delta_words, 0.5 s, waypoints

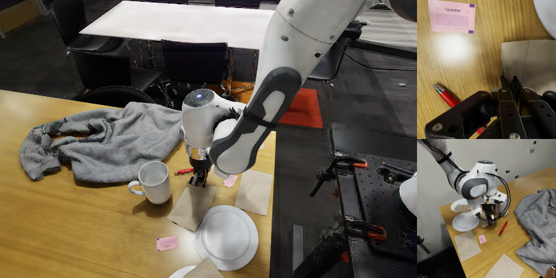R -23 659 424, 1 100 -1, -40 -1 -92, 9. Camera 696, -1 73 68, 100 1 0

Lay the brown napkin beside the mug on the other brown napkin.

R right 8 up 162 away 18 cw 7 close 9
